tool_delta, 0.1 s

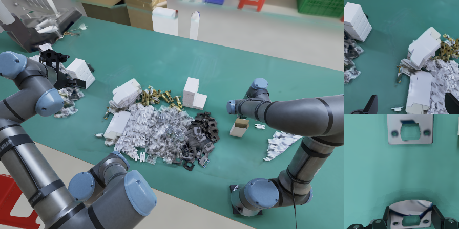R 441 1042 651, 0 100 4, -22 4 -97, 57. L -437 618 534, 4 87 49, 100 -1 -6, 88. Camera 1057, -1 85 53, 100 2 0

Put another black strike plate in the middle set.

R500499498500500501515
